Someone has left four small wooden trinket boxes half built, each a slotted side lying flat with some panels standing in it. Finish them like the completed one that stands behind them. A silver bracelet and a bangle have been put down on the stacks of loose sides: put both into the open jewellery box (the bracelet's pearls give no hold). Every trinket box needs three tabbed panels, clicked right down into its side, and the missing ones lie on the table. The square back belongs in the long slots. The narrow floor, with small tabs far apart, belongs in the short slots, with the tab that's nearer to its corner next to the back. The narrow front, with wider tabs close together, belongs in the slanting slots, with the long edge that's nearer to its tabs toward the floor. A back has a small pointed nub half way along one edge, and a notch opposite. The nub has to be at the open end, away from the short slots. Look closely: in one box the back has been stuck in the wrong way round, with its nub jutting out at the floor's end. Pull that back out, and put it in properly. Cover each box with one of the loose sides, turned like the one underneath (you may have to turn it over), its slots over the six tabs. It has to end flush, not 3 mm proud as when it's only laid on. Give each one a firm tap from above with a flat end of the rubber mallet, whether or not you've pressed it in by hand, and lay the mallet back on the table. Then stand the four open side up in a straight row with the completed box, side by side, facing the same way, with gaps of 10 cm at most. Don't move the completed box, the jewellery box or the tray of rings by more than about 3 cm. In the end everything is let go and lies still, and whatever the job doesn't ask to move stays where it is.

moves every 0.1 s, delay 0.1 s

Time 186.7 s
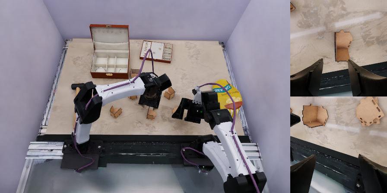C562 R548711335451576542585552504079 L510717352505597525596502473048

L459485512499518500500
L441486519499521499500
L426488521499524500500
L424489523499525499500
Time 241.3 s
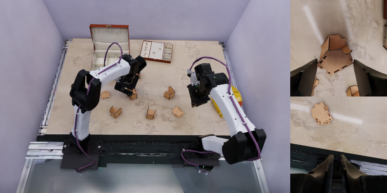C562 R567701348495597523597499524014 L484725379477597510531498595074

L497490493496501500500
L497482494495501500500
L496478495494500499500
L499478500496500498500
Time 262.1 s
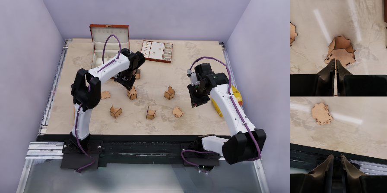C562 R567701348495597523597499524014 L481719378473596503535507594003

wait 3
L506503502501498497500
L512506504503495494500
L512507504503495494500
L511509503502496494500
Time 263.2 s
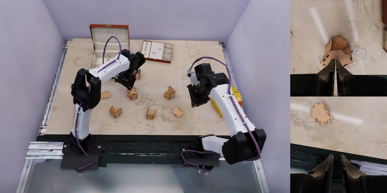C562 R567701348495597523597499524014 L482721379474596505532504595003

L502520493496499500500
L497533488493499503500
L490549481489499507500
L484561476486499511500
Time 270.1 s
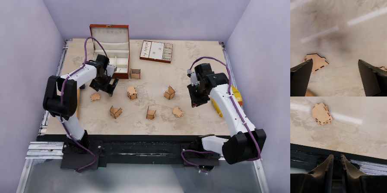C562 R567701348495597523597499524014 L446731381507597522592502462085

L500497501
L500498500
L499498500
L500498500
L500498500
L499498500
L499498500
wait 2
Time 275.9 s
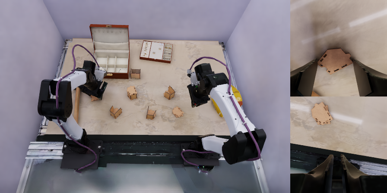C562 R567701348495597523597499524014 L432738378508597524593502462067

L498502500
L498502500
L498501500
L498502500
L498502500
L498502500
L498502500
L498494495497500501490
L497486489495500501490
L497472486493500502490
L497458484493499502490
L499437489496494502490
L500422491499489502490
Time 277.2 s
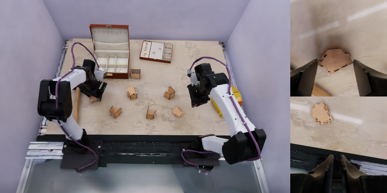C562 R567701348495597523597499524014 L432734375507598517593500462067

L518429483502474503490
L534443472503461504490
L552466455502454503490
L559479449501451502490
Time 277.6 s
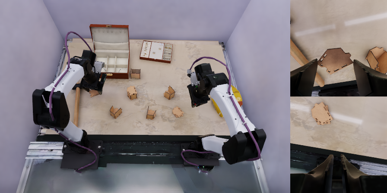C562 R567701348495597523597499524014 L439715373504597523598501480067

L553488451501454502490
L547494453501459502490
L535502465501469502490
L525508476503478502490
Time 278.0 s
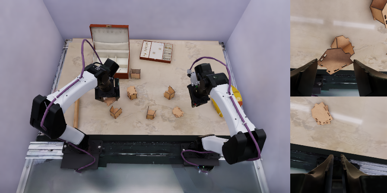C562 R567701348495597523597499524014 L460712358498597522599499512067

L509513488503487502490
L500516496503493503490
L496512501503497503490
L495508502503498504490
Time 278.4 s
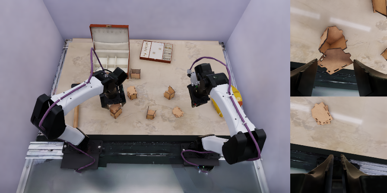C562 R567701348495597523597499524014 L465717352495598520597500523067

L495503503503498504490
L495502502503498504490
L495501502503499504490
L495501502503499504490
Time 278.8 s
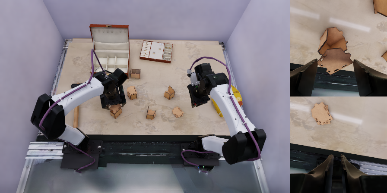C562 R567701348495597523597499524014 L465718352495598520597500523067

L495500502503499504490
L495500502503499504490
L495500501502499504490
L497500501501499503490
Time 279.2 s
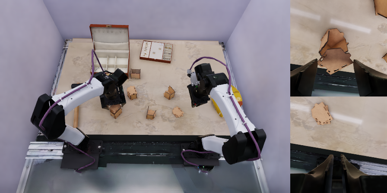C562 R567701348495597523597499524014 L464718352494597521597501524067

L498500500
L498500499
L499500499
hold
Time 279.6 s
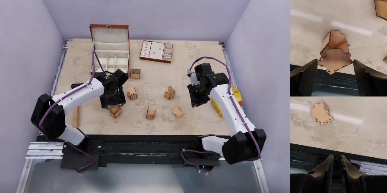C562 R567701348495597523597499524014 L464718353492597523597502525067

hold
hold
hold
hold
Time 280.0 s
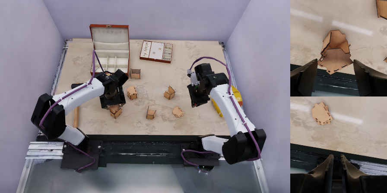C562 R567701348495597523597499524014 L463718352491597522597503525067

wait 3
L501498501
L501498501
L501498501
L501498501
L502499501
L502499501
L502500502501501499490
L502502502502501498490
L502505502502501498490
L502507502503501498490
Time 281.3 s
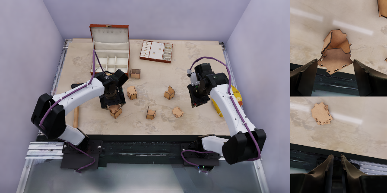C562 R567701348495597523597499524014 L463718352491597522597504525067

L501510501503502498490
L499513500
L498512499
L499509500502502499490
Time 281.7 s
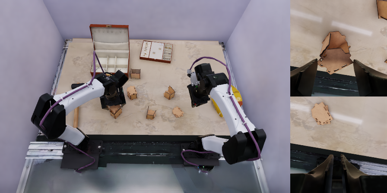C562 R567701348495597523597499524014 L463720352492597523597503524067

L499507500
L499505500
L498505499
L498504499
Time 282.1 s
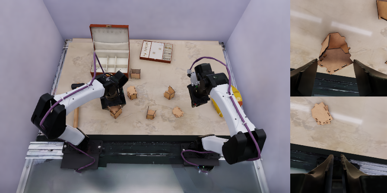C562 R567701348495597523597499524014 L464721353492597524597502524067

L498504498
L498503499
hold
hold
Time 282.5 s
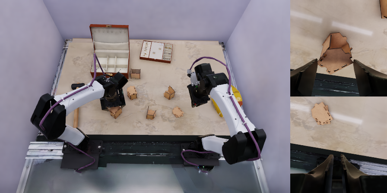C562 R567701348495597523597499524014 L463723352492597524597502523067

hold
hold
hold
hold
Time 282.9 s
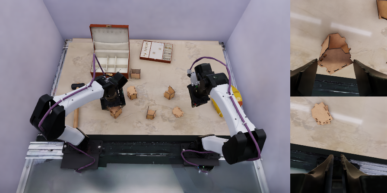C562 R567701348495597523597499524014 L463722353493597525597501522067

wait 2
L500501499
hold
L500501499501500501490
hold
L500501500501501501490
hold
L501501501
L501502501
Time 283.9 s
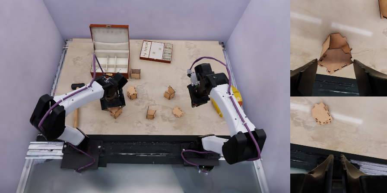C562 R567701348495597523597499524014 L463723352493597525597502522067

L501503501
L501503501
L501504501
L501504501
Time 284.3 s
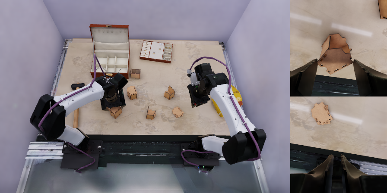C562 R567701348495597523597499524014 L463723352493596526598502522067

L500505500
L501505501
L501504501
L501503501
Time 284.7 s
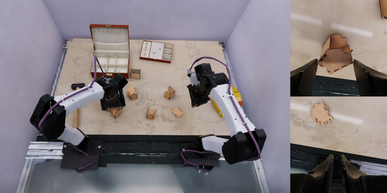C562 R567701348495597523597499524014 L463724352493596525598502522067

L501503501
L501503501
L501503501
L501503501
L501503501
L501503501
L501503500500501501515
L500503499499501501515
L499498498498501501515
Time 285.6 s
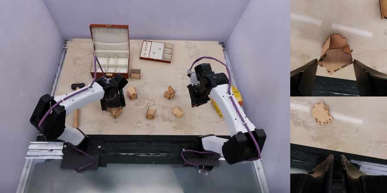C562 R567701348495597523597499524014 L463724352493596526598502522073

L497492496497501501500
L496489497495501501500
L496486499493501500500
L497485503495500499500
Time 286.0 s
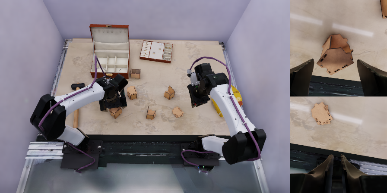C562 R567701348495597523597499524014 L463724352492596525598503520081

L498487505496499498500
L498491502496499499500
L499493499495499499500
L500493499496500499500
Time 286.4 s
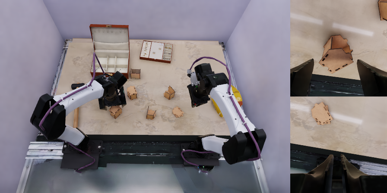C562 R567701348495597523597499524014 L462722353492597525598503521081

L500493499496500499500
L500493499496500499500
L500493499496499499500
L500494499497499499500
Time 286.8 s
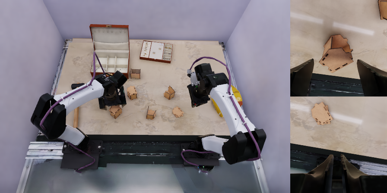C562 R567701348495597523597499524014 L462722354492597524598503520081

L500497498
L499499497
hold
hold
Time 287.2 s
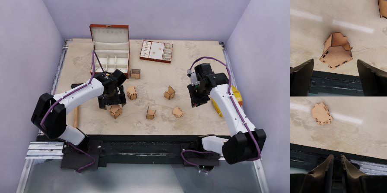C562 R567701348495597523597499524014 L462721353493597521598503521081

hold
hold
hold
L500499502501500499460
L500498503501500499460
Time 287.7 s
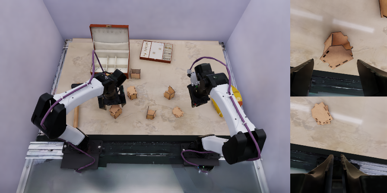C562 R567701348495597523597499524014 L462720353493598521598503521077

L500498503501500499460
L501499503501500499462
L501501502501500499466
L501502501501500500481
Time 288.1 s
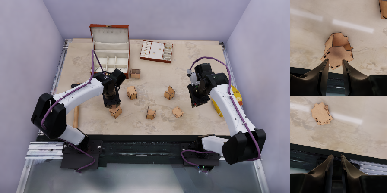C562 R567701348495597523597499524014 L462720353493598521598503521014

L501503501
L501504501
L501505501
L501506501
L496515496498500502500
